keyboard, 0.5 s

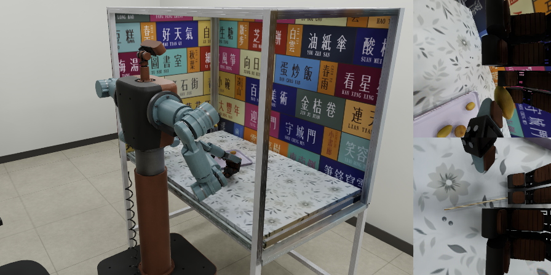R 70 826 1710, -40 88 -26, -83 -47 -31, 38, tips -73 -73 108, -78 -120 115, -56 -133 113, -14 -82 62, 5 -92 52. L 54 678 2054, 47 87 18, 70 -49 52, 13, tips -70 84 97, -73 117 109, -43 108 98, -12 83 62, 8 92 53. Camera 851, 0 34 94, 100 0 0

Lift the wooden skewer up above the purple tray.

R> a11 s23 q4 z2 L> x2
